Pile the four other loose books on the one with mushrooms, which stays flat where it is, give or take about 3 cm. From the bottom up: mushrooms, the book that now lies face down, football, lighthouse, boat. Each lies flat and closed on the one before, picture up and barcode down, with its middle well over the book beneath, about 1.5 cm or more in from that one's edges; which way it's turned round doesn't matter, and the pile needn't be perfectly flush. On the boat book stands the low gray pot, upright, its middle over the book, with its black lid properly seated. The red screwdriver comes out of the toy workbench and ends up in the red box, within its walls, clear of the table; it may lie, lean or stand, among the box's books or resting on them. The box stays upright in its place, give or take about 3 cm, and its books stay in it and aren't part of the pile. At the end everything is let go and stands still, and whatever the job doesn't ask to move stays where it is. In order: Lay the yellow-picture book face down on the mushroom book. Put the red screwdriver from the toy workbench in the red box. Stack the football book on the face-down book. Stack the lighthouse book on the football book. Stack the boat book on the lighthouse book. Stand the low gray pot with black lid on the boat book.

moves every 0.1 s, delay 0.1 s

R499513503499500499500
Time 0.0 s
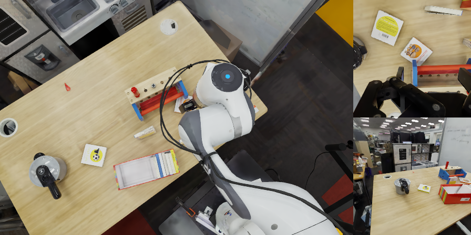C580 R519703303491599507410495456085e568617189

R497525507
R496539510498499498500
R494547513498498497500
R494548514498498497500
R493548515499498498500
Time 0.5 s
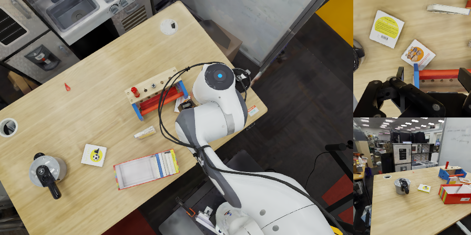C580 R519714306494600504410496456085e564618194

R493548515499498498500
R493546514499498498500
R493545513498497498500
R493541512498497499500
R493535512
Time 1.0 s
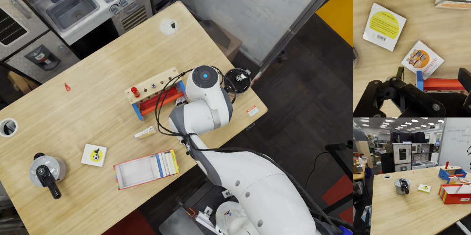C580 R517732310498600502411499455085e558619205

R493529513499498500500
R494518511
R494514511
R494511510
R494510509500499500500
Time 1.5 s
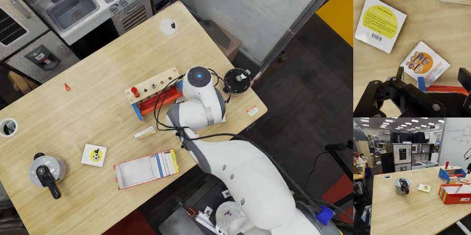C580 R516741312500600500411500454085e553622211

R495510508
R494510508
R495510508
R495510507
R495508507
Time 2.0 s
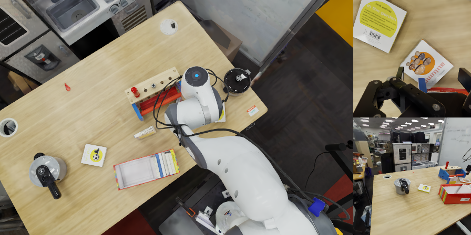C580 R516745313501600500411501454085e551623214

R495505506
R495502505
R495500504
R495499504
R496499503
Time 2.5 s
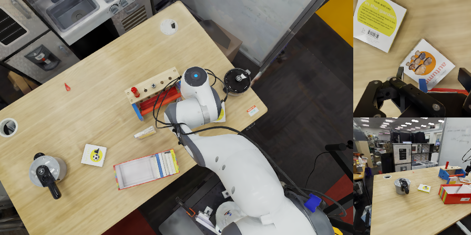C580 R515746314500600500411500454085e550623215

R498500502
hold
hold
hold
hold
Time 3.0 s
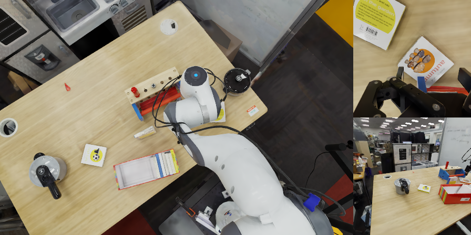C580 R515746315500600500412500453085e550624216

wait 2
R501506500500499500460
R501512499500499500460
R501518499500500500460
R502523498500500499460
R502524496500500499460
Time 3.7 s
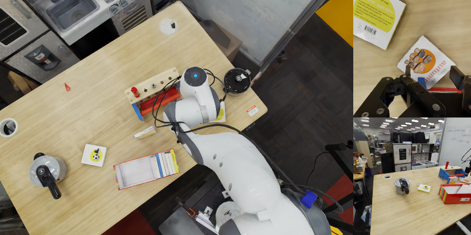C580 R515749315500600500412500453054e549625217

R502524495500500500460
R502522494500500500460
R502520494500500500466
R501517494500500500476
R501514495500500501485
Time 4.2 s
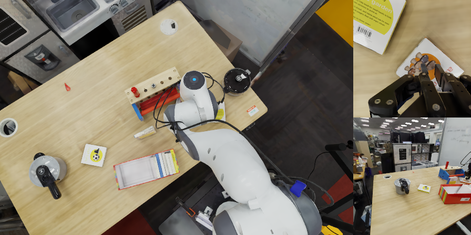C580 R515757315501600500412501453006e547627221

R500511495499500501494
R500510494
R500510495
R500510496
R500508496
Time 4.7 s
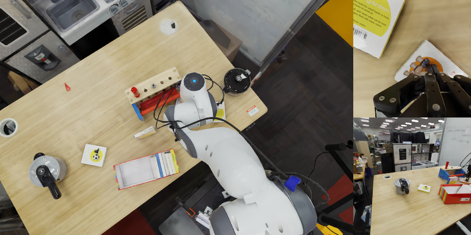C580 R515761315500600500412500453001e545628222

R500505495
R502505493
R503505490
R504505488
R506505485
R507504482
R509504480
R510504477
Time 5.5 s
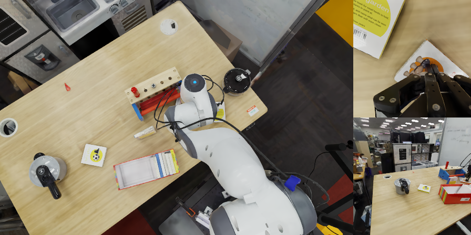C580 R515761315500600501412500453001e546627222

R511504475
R510504476
R510504479
R509504481
R508504483
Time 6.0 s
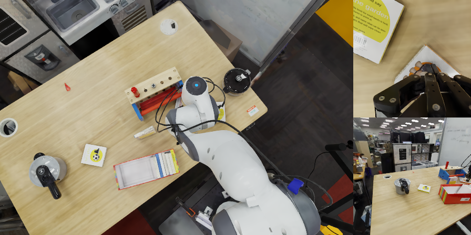C580 R516761313499600501412500453001e547627221

R508504483
R508504484
R507504485
R507504487
R506504488
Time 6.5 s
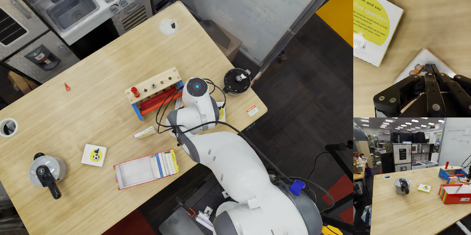C580 R516761311499600501412499453001e547626220

R506504489
R505504491
R505504493
R504504494
R504504495
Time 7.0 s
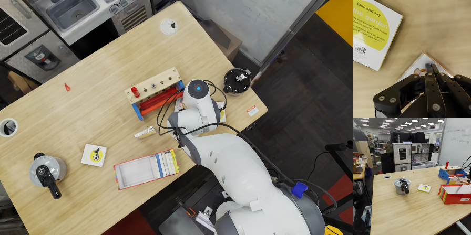C580 R517761310499600501412499453001e548625219

R503504496
R503504496
R503504497
R503504497
R503504497
R503504497
R503504497
R503504497
R503504497
R503504497
R503504497
R503506497
R503509497
R504509494
R506509491
R507509490
R508509488
R509509486
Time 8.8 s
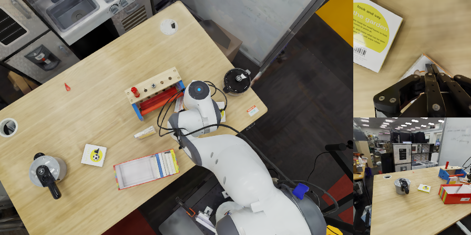C580 R518761309498600501412499453001e548625218

R509509486
R508509488
R507509490
R506509492
R506509493
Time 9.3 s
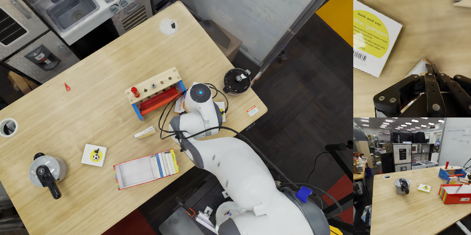C580 R519761307498600501412499453001e549624217

R505509494
R505509494
R505509495
R505509495
R505509495
R505509495
R505509495
R505509495
R505509496
R505509496
R505509496
R503497497
R501486499
R499472504
R496457511
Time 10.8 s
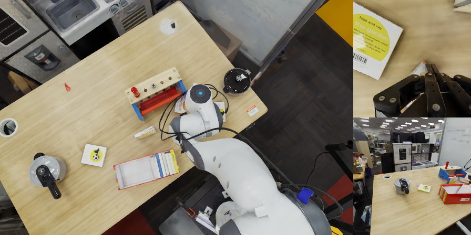C580 R520761304500600498413499451001e550624215

R491436525
R487417537503502501500
R487428535504502501500
R487424538504503501500
R487422539504504501500
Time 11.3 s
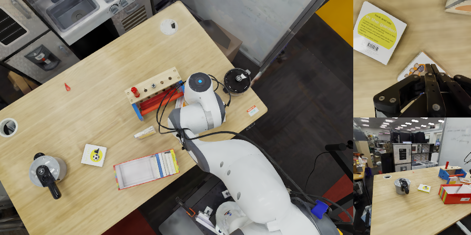C580 R518744309501600497413499451001e553622212

R489437534503504501500
R488431539503508501500
R488427542502512501500
R488439537502511501500
R488449538502516502500
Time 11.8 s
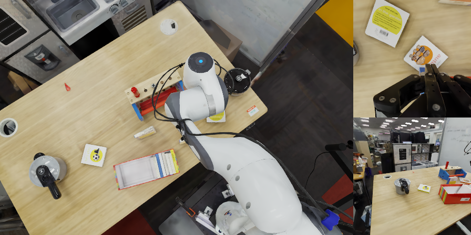C580 R517725317500600497410499457001e554622211

R487460537501522503500
R487471537499527504500
R486477536499529505500
R486480535499529505500
R486482533499530504500
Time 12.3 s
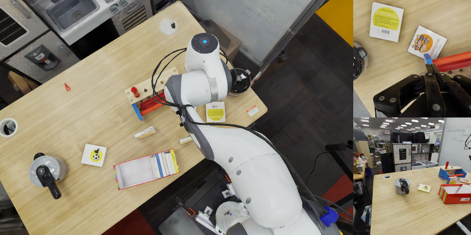C580 R517720324497600495401497484001e552623215

R485481532498530504500
R485480532498530504500
R485480532498530505500
R486480532498530505500
R486480531498530504500
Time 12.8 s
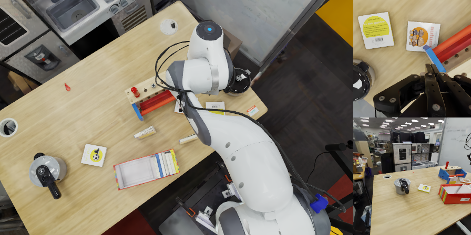C580 R516720330493599492402494520001e550626221

R486480531497529504500
R485480531497529504500
R484480531497529504500
R485480531497529503500
R484480531496529503500
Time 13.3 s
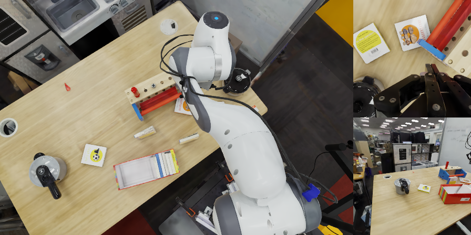C580 R516720336488599490415495553001e548630227

R484481530496529503500
R484482530496529503500
R486493527496529503500
R486503523495529503500
R488516516497522502500
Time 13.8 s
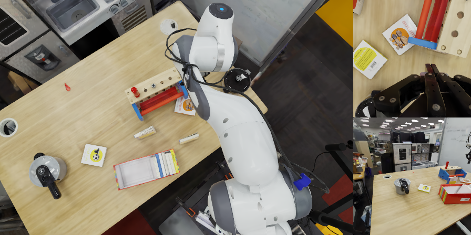C580 R516722341483598487439500580001e546634233

R489524510498516502500
R489528507501512502500
R488518507502508503500
R488518503503506503500
R487519501504504503500
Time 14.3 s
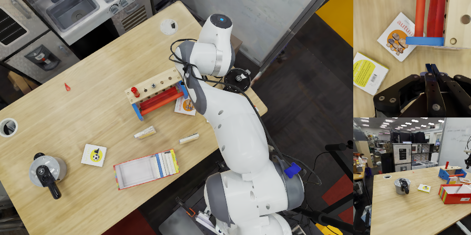C580 R518737340482597484450505587001e544637236

R487523499504503503500
R486516501504502503500
R486519501505501503500
R486521502505500503500
R486521502505500503500
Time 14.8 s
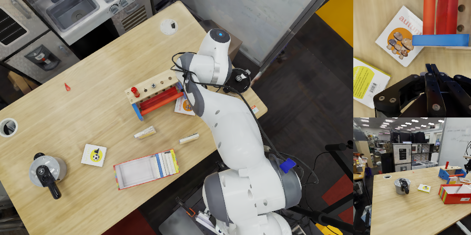C580 R519751335482597484453505588001e543638237

R485519503505500503500
R484515506505500503500
R483509509505500504500
R482505512505500504500
R481503513505500504500
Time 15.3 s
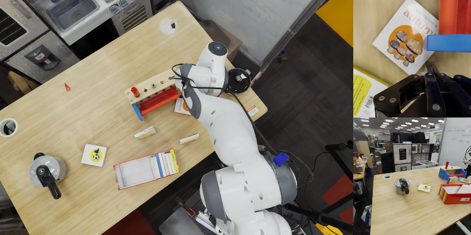C580 R520763331482597484453506588001e542639238

R481503513505500503500
R484498510505500503500
R487498505505500503500
R489498501505500503500
R491498496504500503500
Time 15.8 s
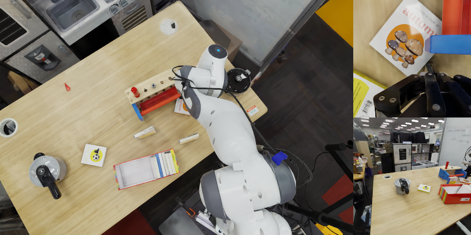C580 R519764331481597486453504588001e542639238

R493498492503500502500
R495497488503500502500
R500500500500500500500
R500500500
R496500508
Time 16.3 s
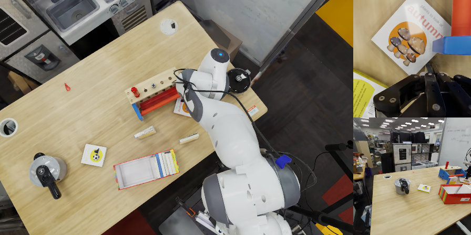C580 R521764329480597486453503588001e543637236

R496500508
R496500508
R497498505
R497496503
R497496499
R497496495
R497496492
R496496489
R495496492
R494496495
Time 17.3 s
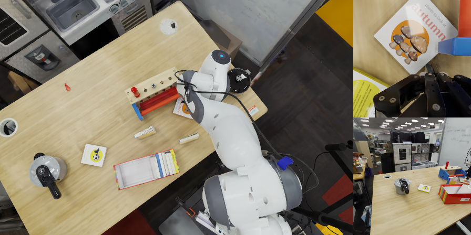C580 R521764327480597486454504589001e544636235

R500500500500500500500
R500500500
hold
R499500502
R499500502
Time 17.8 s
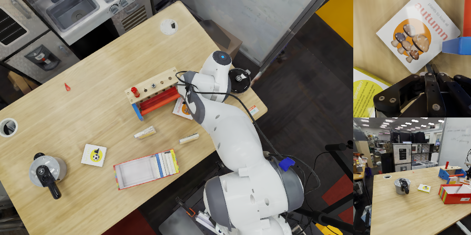C580 R522764326480597485454504589001e544635234

R499500502
R501488504
R504477506
R516470504503495498540
R526463503506492497540
R521462503506492498540
R524462501508490498540
R528465500510488497540
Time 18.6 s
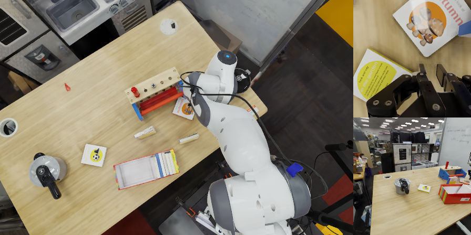C580 R532760324487598485448506585030e547633231

R529469500510488496540
R531473501511488496540
R528477502511488497537
R524479504510489497528
R520480506509490498519
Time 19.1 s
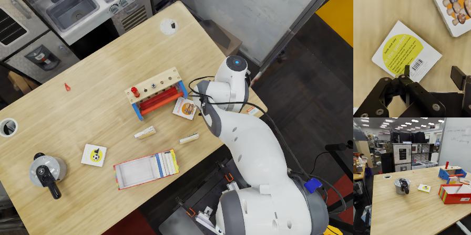C580 R546757319495599490436505576075e551628225

R511480509508493499510
R508480511508494499500
R506481513508495499500
R506481513508496500500
R506481514507496500500
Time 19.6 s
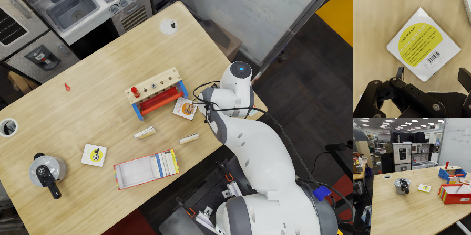C580 R552757317499600493430504571085e554626223

R506480514507496500500
R506480515507496500500
R506480515508497500500
R503480515507497500500
R501480516507498501500
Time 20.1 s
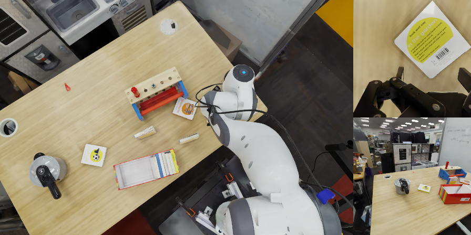C580 R555758316501600495427504568085e554625221

R498479517506499501500
R497479518506499501500
R497479518506500501500
R497479518506500501500
R497481515505500501500
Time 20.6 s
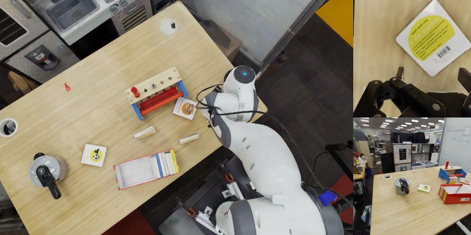C580 R556756318501600497427502568085e555625220

R497486511
R498493507
R498499504
R499503502
R499504501
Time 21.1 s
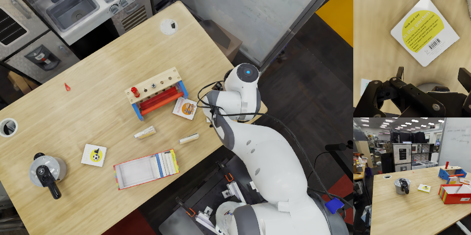C580 R555752320500600501426499568085e556624218

R500504501
R501504501
R501503501
R501502501
hold
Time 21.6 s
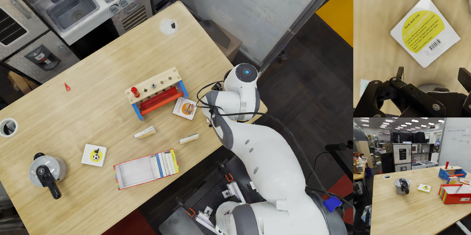C580 R555753320500600500426500568085e556624219

hold
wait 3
R499512498
R499525496
R499534496
R498540497
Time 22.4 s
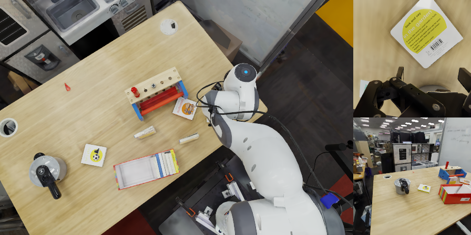C580 R556756320501600500427501568085e554625221

R493535492
R488527488501498502500
R486516480501492502500
R486508474501487503500
R488502465502481503500
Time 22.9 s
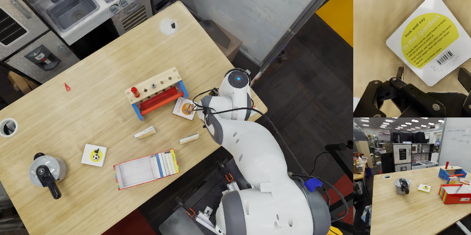C580 R553767317503600498424503565085e552627224

R490498456502477503500
R493497445501477503500
R496497439501478502500
R497497450501484502500
R500497449501491502500
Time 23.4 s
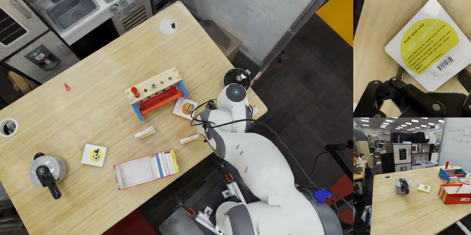C580 R552767304502600499411503546085e555624217

R502497448502496503500
R502497458502498502500
R505497454502504502500
R507497452502510502500
R509496450502514502500
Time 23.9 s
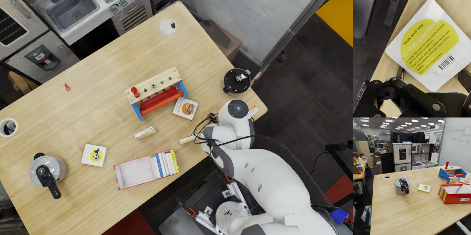C580 R553767291502600499411502546085e561620208

R509496448502515502500
R506497459502511502500
R503497472502506502500
R501487487502503502500
R502478498502501502500
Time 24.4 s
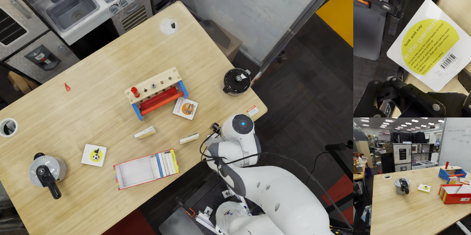C580 R556767280501600498418502557085e567618199

R503465503502501501478
R504454504501501501478
R504450503501501501480
R502451500502500501490
R502465497
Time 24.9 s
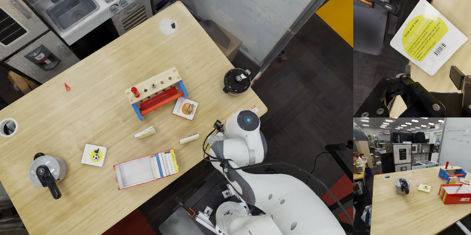C580 R556754282500600499418501558063e571617191

R501479495
R502490494
R502496494
R502498494
R502498494
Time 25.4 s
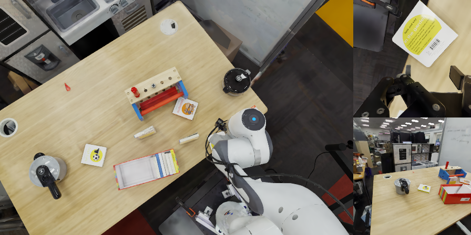C580 R556749282500600500418500557063e574618185

R501498494
R501498495
R500498496
R500499498
hold
